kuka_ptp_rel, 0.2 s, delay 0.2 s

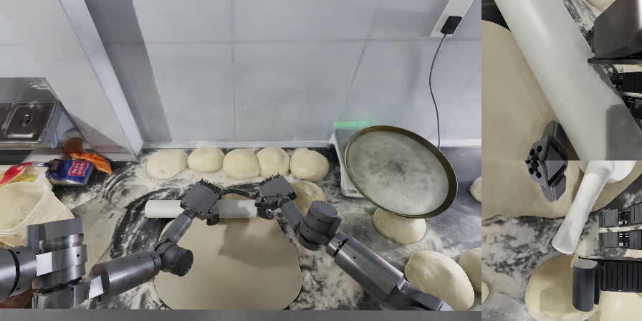R joints -82 114 -121 61 101 24 51, 529 -107 57, -9 -10 -99, -98 21 6, 61, tips -59 -57 143, -75 -126 141, -52 -146 140, -6 -90 64. L joints -125 -104 -11 14 109 -40 32, 536 127 30, -1 0 -100, 100 0 -1, 61, tips -58 71 136, -68 143 127, -35 145 124, -11 105 32. Torso joints 193. Base. Camera 59 0 804, 69 1 -73, 1 -100 -1

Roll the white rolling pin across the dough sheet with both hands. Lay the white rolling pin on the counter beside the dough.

R: PTP_REL {A1 0.00, A2 -1.61, A3 -1.87, A4 3.37, A5 5.45, A6 1.91, A7 -3.99}
R: GRIP(65.6)
L: GRIP(27.0)
